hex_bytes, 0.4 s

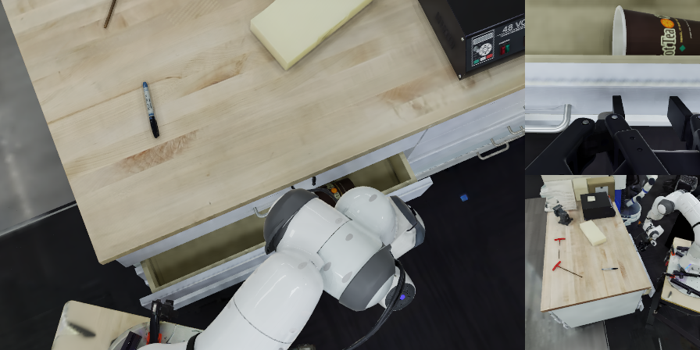R 191 1740 321, -26 79 55, 92 2 40, 44. Camera 1525, 0 97 26, 100 0 0

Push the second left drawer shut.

9FA804991800800800804
